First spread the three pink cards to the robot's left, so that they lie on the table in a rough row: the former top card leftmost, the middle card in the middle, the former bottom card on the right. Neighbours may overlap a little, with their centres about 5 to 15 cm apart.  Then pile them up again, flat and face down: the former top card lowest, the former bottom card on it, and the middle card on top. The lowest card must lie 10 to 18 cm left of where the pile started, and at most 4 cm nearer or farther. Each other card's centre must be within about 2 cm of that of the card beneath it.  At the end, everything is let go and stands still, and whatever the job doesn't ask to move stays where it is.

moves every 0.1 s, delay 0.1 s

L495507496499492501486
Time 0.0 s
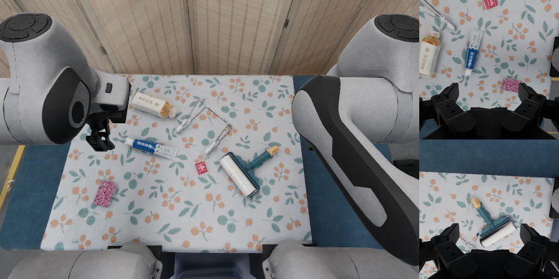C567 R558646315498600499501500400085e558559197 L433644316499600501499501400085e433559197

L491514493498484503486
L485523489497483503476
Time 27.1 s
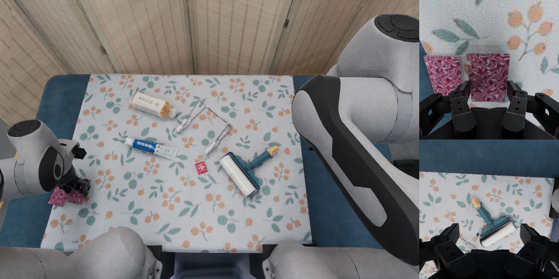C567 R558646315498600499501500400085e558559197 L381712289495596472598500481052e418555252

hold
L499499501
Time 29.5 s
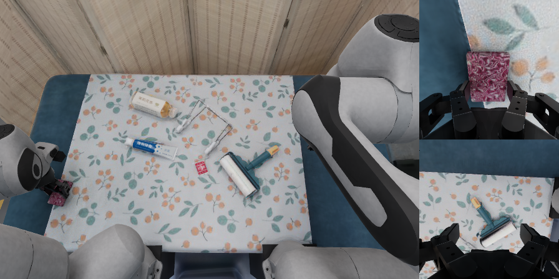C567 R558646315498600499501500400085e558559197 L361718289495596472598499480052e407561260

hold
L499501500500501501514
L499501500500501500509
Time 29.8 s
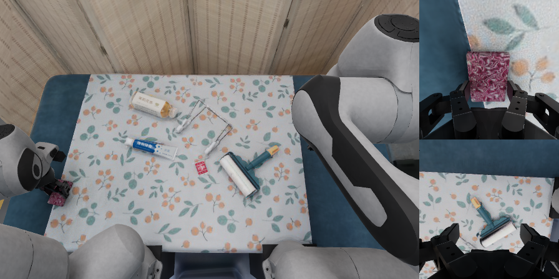C567 R558646315498600499501500400085e558559197 L361718289494596472598500479052e407561260

L500500500500500500509
hold
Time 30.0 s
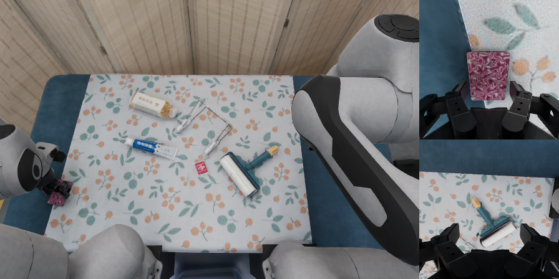C567 R558646315498600499501500400085e558559197 L361718289495596473598500479063e407561260

L500496500
L500491500
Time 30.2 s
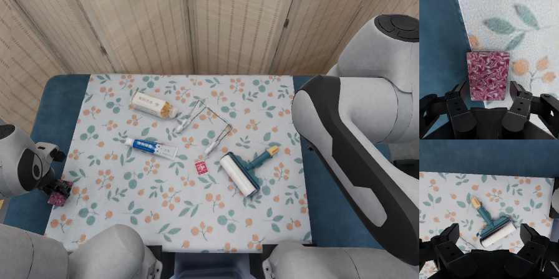C567 R558646315498600499501500400085e558559197 L361718289494596473598500479061e407561260

L500479502500500500524
L502471503500500500524
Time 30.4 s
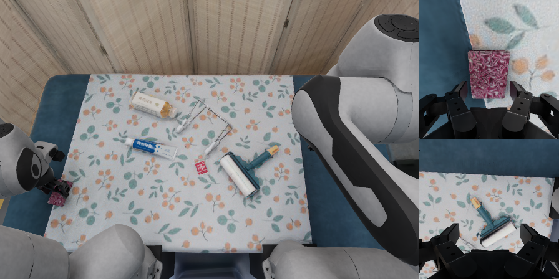C567 R558646315498600499501500400085e558559197 L360715289494596472598500479063e408560258

L503460505500500500520
L504454506500500499512
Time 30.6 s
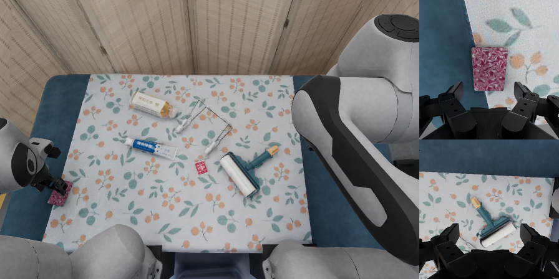C567 R558646315498600499501500400085e558559197 L361707290494596473598500479082e414556252

L503455506
L502461505
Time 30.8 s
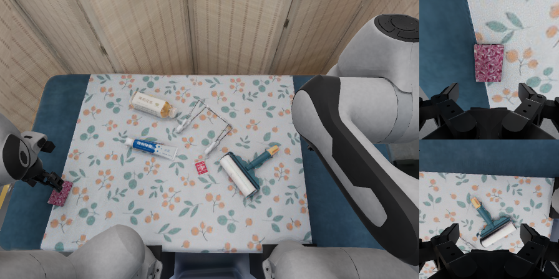C567 R558646315498600499501500400085e558559197 L361696292494596473598500479085e420554246

L501481503
L501495501
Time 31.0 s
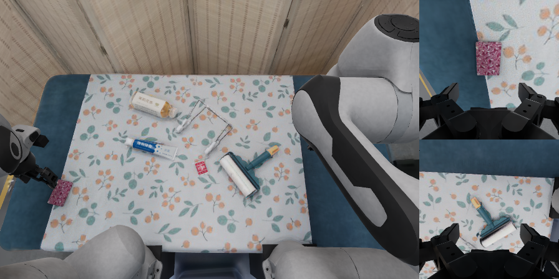C567 R558646315498600499501500400085e558559197 L361691293494596473598500479085e423553243

L501503500
hold
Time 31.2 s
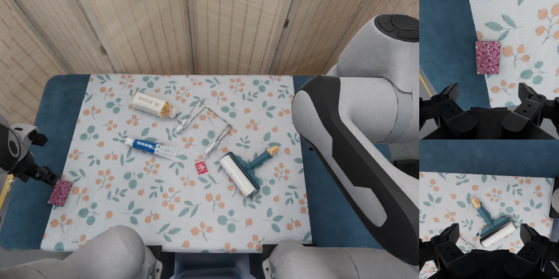C567 R558646315498600499501500400085e558559197 L361691292495596472598499479085e423553242

hold
hold
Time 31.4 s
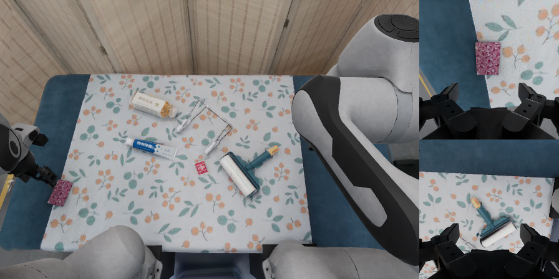C567 R558646315498600499501500400085e558559197 L361692293495596473598499479085e423553242

hold
hold
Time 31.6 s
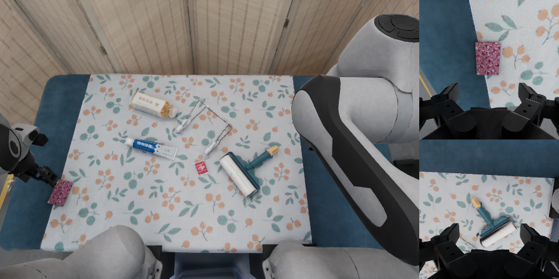C567 R558646315498600499501500400085e558559197 L361692293495596473598499479085e423553242

hold
hold
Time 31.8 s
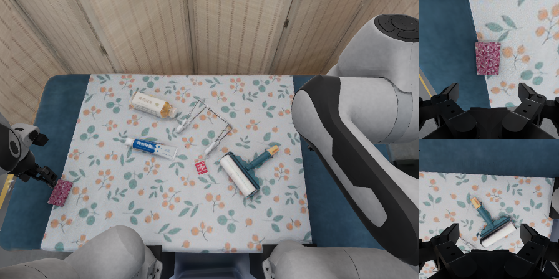C567 R558646315498600499501500400085e558559197 L361692293495596473598499479085e423553242

hold
hold
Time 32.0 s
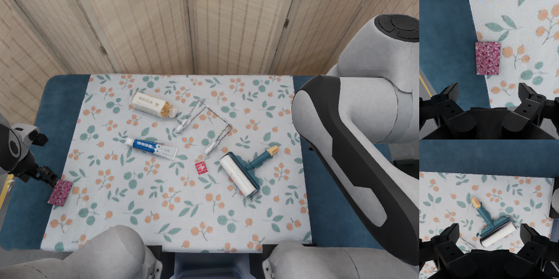C567 R558646315498600499501500400085e558559197 L361692293495596473598499479085e423553242

hold
hold
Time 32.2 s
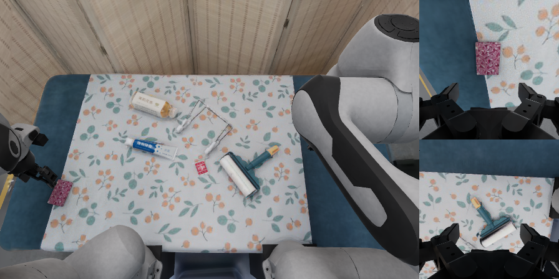C567 R558646315498600499501500400085e558559197 L361692293495596473598499479085e423553242

hold
hold
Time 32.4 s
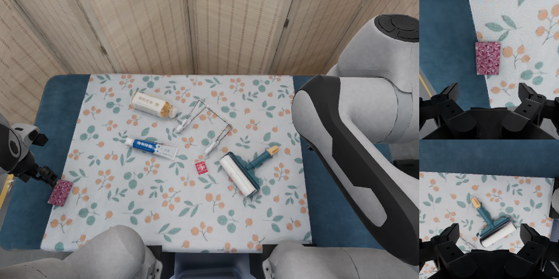C567 R558646315498600499501500400085e558559197 L361692293495596473598499479085e423553242

done
